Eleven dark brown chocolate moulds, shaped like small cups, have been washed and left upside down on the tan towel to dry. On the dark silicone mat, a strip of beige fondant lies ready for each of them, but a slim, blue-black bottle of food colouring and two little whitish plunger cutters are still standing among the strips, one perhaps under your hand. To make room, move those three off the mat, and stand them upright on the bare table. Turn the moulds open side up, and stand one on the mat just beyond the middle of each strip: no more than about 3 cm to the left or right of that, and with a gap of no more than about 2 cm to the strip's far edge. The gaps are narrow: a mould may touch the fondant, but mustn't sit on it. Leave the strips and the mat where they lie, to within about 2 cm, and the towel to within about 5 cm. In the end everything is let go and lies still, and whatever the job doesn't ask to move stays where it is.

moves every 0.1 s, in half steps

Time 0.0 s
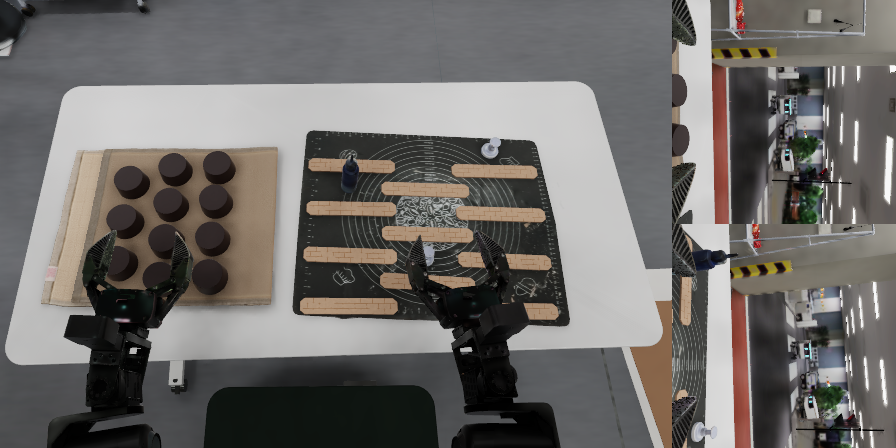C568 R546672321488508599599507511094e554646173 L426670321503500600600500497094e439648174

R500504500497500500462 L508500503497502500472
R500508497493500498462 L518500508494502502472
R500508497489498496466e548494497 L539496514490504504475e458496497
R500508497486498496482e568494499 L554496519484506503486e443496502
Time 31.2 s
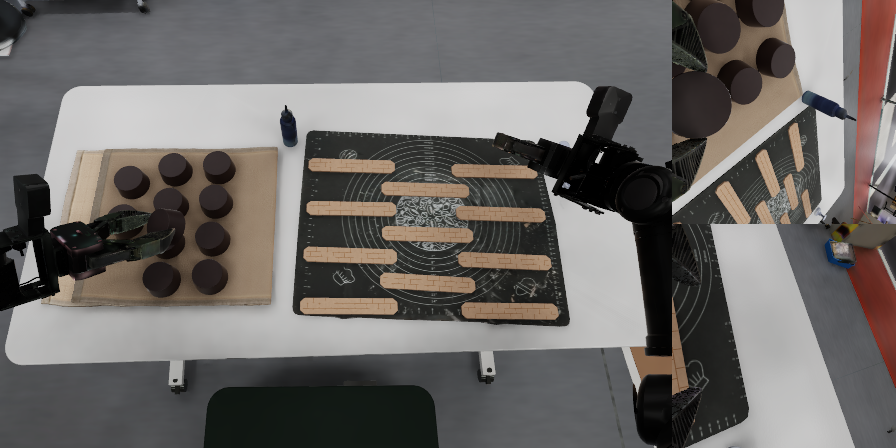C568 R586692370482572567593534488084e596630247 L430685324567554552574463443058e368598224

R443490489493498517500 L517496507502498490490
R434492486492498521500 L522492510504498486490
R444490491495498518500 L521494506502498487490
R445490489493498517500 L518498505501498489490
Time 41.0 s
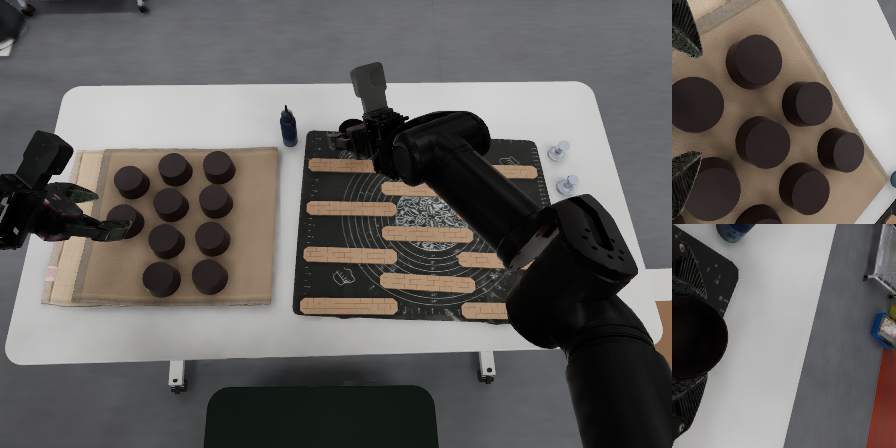C568 R509703383479576561595500533062e558616276 L402697334531586540580500440080e372601235

R502516499 L497520497
R500512500 L497514497
R500506500 L497508497
L497504500e503510497
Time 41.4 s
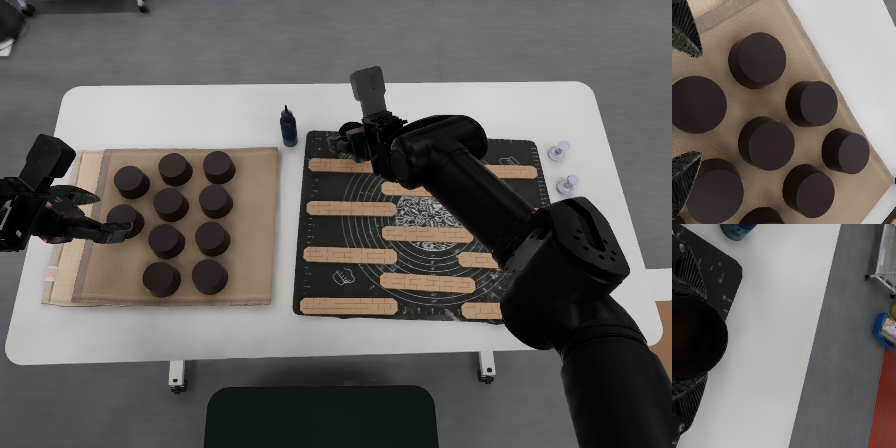C568 R509705383479576561595500533062e557617276 L401699334531586540580500440080e373602235

L499504498e503510497
hold
hold
hold
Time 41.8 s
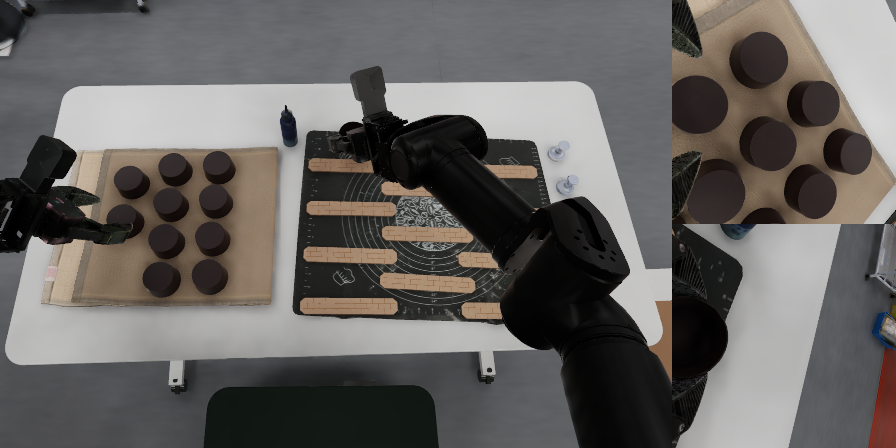C568 R510705383479576561595500533062e557617276 L401699334531586540580500440080e373603235

hold
hold
R499504498 L498510501
R497508497 L500520503
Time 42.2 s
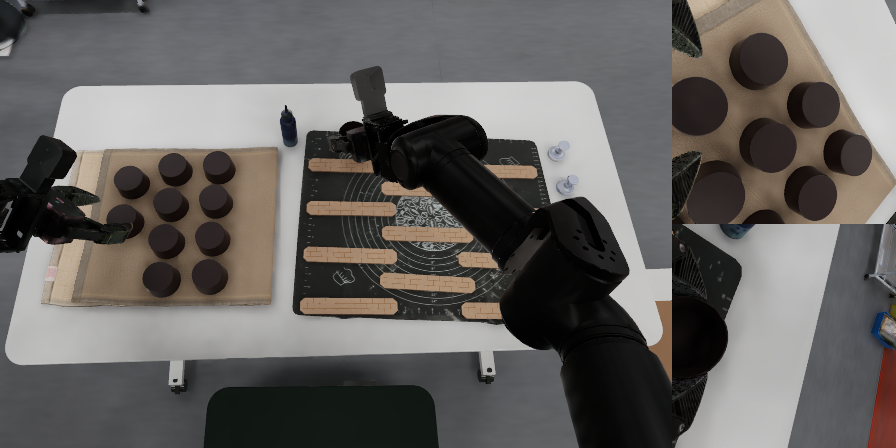C568 R509705383479576561595500533062e556617276 L401700335531586540580500440080e373604235

R497510497 L501530502
R499508498 L502536499
R500504500500500500524 L499530496498500501468
R502504499500500500524 L500520497498500501468
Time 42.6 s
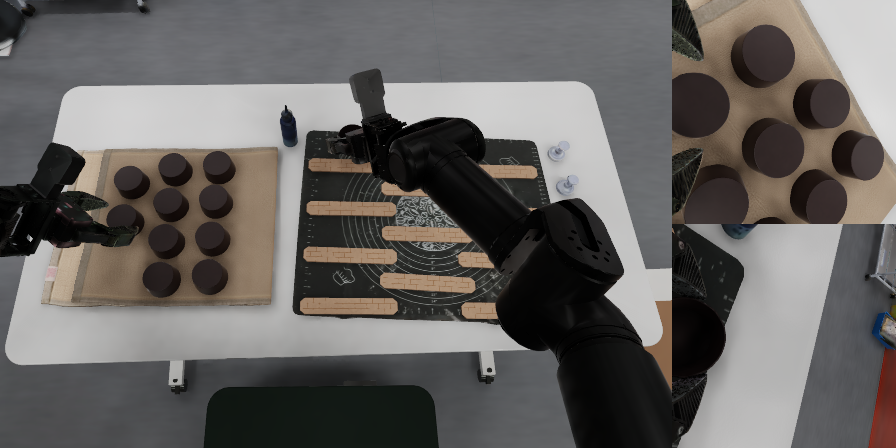C568 R509706383479576561595500533070e556617276 L402705335530586540580500440068e375606236

R500500497500500500520 L497510500500500500473
R500498497500500500508 L499506498500500500488
R500482497 L499500496498500501491
R500470497 L499494496498500501491
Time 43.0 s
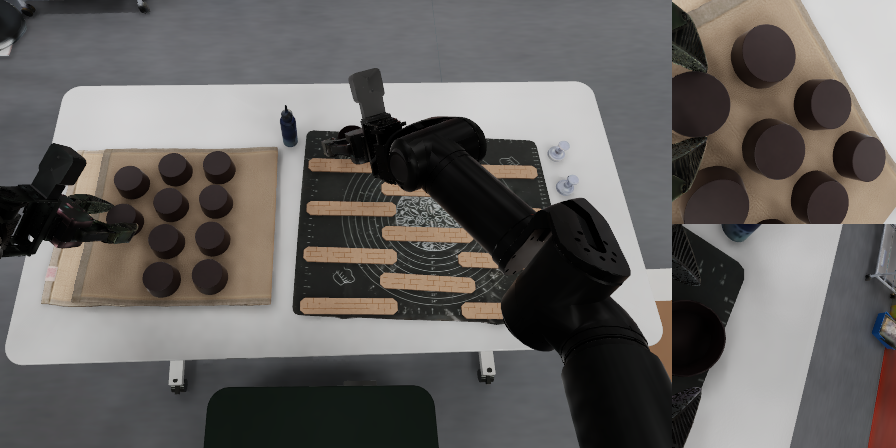C568 R509705383479576561595500533084e558617276 L402705335530586540580500439057e374606236

R493458492497500505500 L500470497500500500491
R485454486495500510500 L501448502
R476460476487502519500 L511434506503500495490
R465466467480504528500 L522434504504500489490
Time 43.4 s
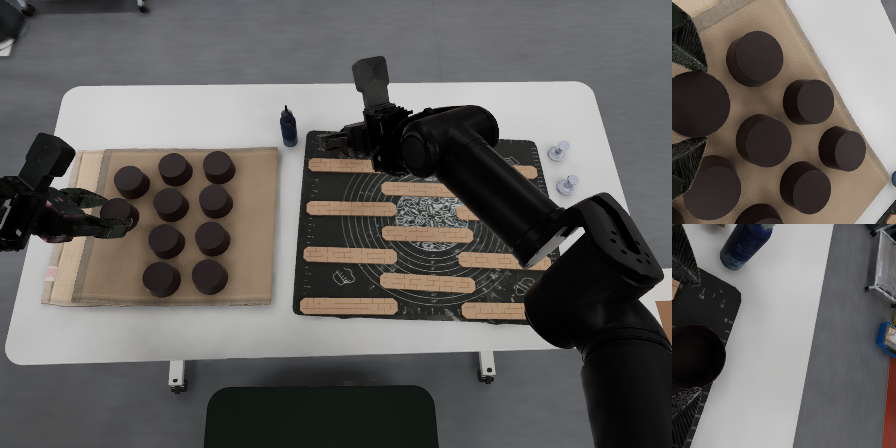C568 R505697378472578556594512531084e564616276 L403696334532586540580498440057e372602234

R464470462478506530500 L534450497504498478490
R464476459477506531500 L543462497506496471490
R463482458477504531500 L542478490505494469490
R464480459477504531500 L546482489505496469490
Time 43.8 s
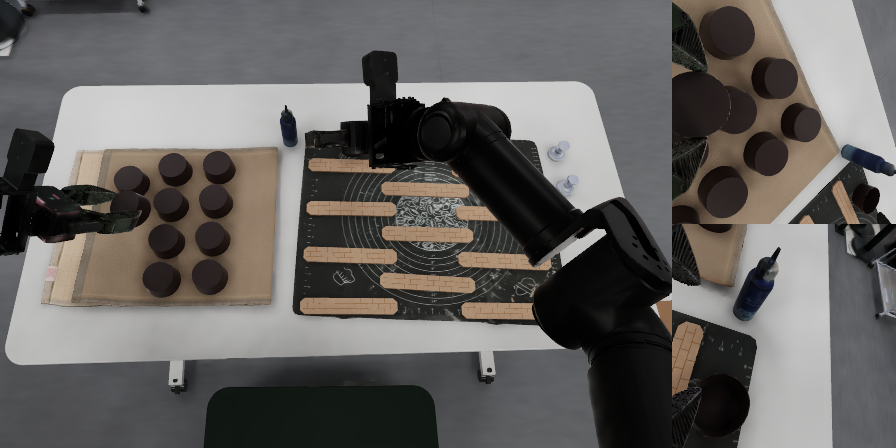C568 R496692370456578543590537524084e566616276 L412688334548575545580484442057e370600230

R466480458475506532500 L546484489506496468490
R469482458475506532500 L547484490506496468490
R469482458477506531500 L545486487505496469490
R467482460477506531500 L545486490505496469490
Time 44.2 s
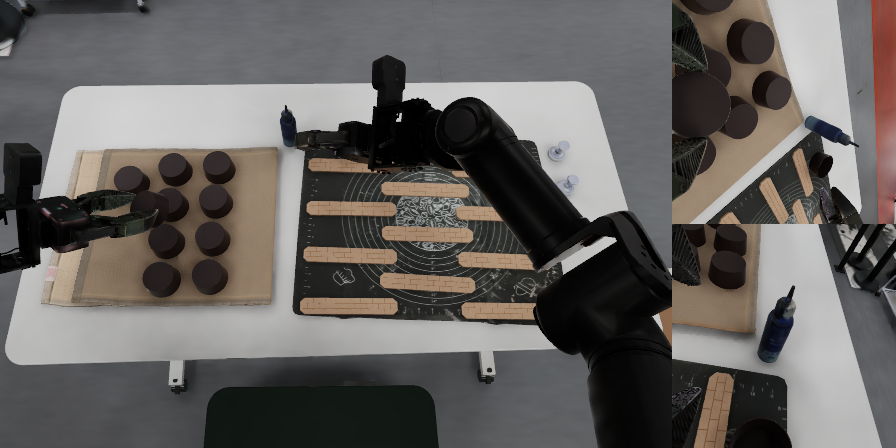C568 R489688361439573532579560513084e568618274 L422684332562560550576469443057e370601227

R466482458477506531500 L545486490506494468490
R466482458477506531500 L545486490506494468490
R466482455477504531500 L546488486505496469490
R465482457475504532500 L549488486505496469490
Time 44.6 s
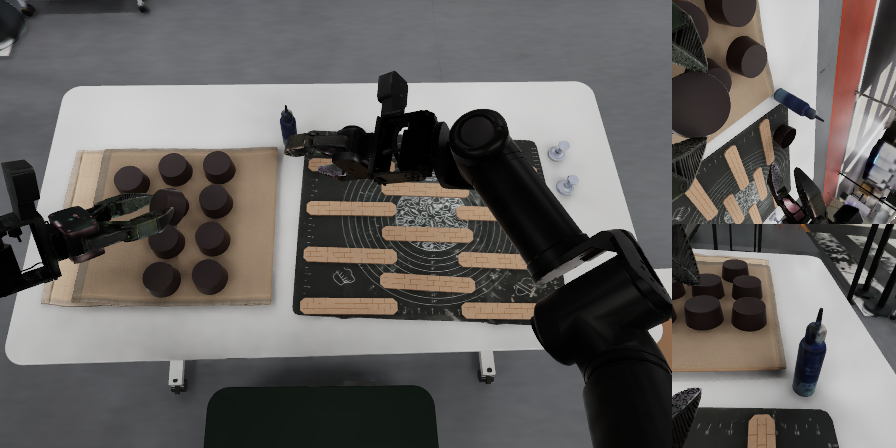C568 R481684352425562523563577499084e568622271 L431679331572542556570455444057e370604224

R462482456475504532500 L549488486505496466490e509538486
R462482456475506532500 L551488485505496466490e514542488
R463480455475506532500 L545484490506494468490
R462480454475504530500 L546482492506496468490
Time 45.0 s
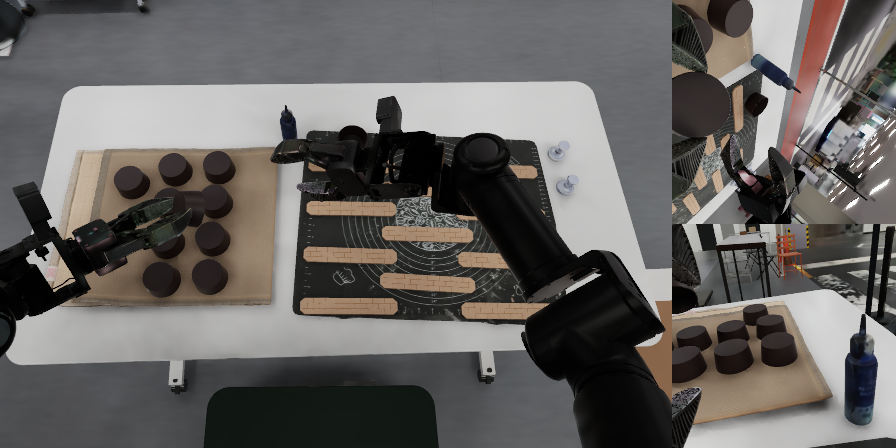C568 R474680345414548518546587484084e567626268 L440676329577524559560444443057e372610222

R462472456475504530500 L546476492505496466490
R462468456475504532500 L544472493506494468490
R463464455477504534500e504526475 L544464493506496468490
R463460455477504531500e505528472 L549460489505496466490
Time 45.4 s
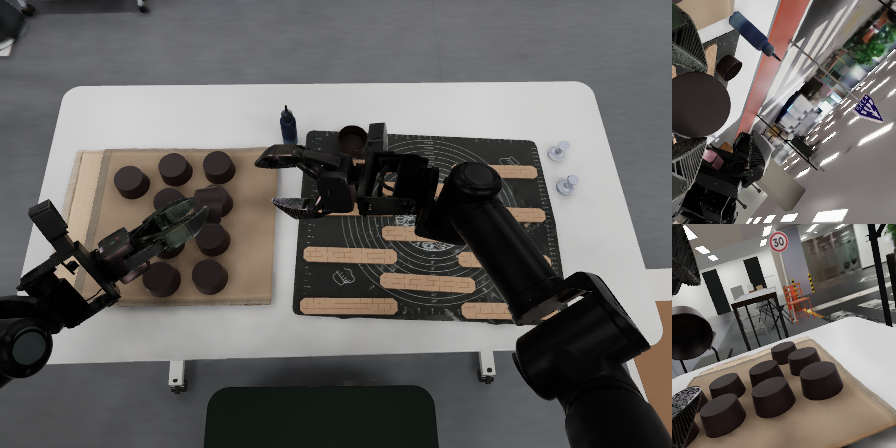C568 R465671335405527514521591465084e566632263 L450669327578500563546433442057e376618221

R473470460477502528500 L539462493506496468490
R477470467477504531500 L535466491506496468490
R484478482481504524500 L519478497504496475490
R490488485488502516500 L511488498504498483490
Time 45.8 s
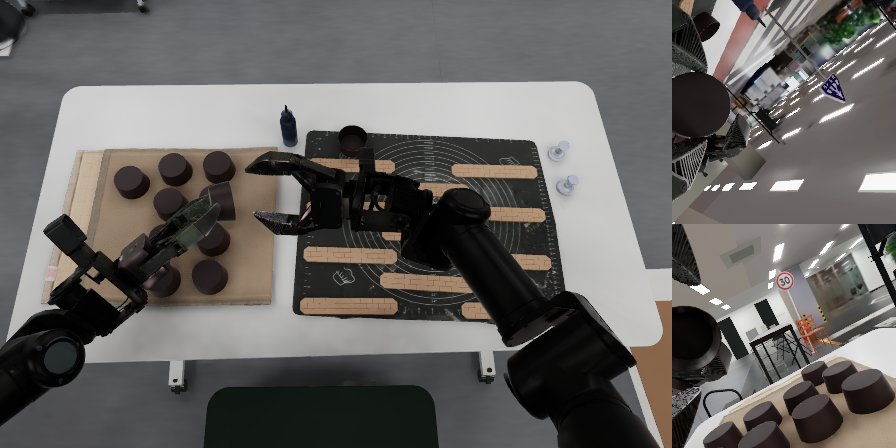C568 R461666330402512513504588453084e564637259 L456662326575482564533427440057e380624220

R496492495494502508500 L501496502502498493490
hold
Re507494505
R500496500e505494506
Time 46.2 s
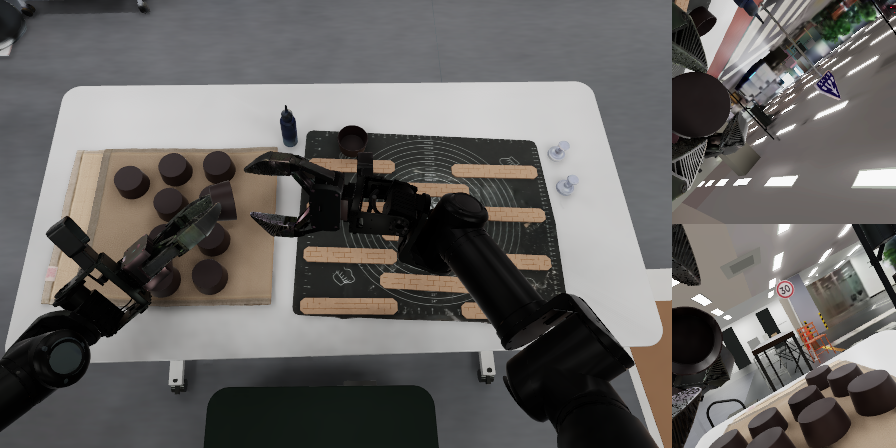C568 R460666329401509514502587451084e564637259 L457662326574480564532427440057e380625220

hold
hold
hold
hold
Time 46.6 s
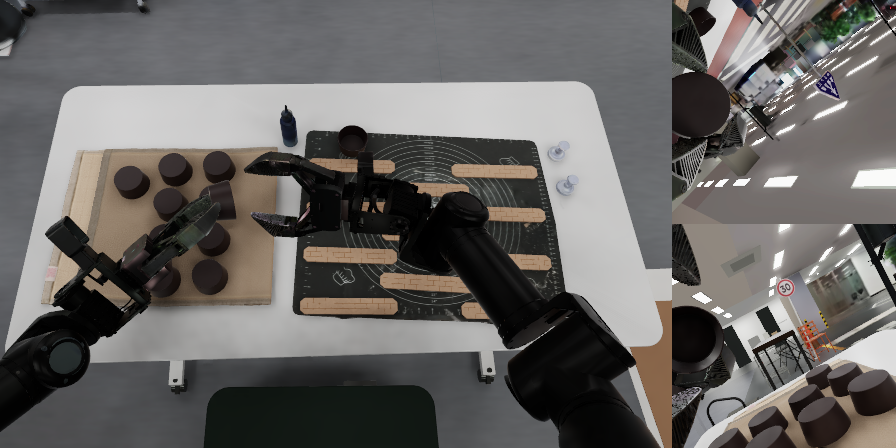C568 R460666329401510513502587451084e565637259 L456662326574480564532427440057e381626220

R495500497 L505500503
R490502495 L512502505
R484502490 L521502506
R477500489 L525504507
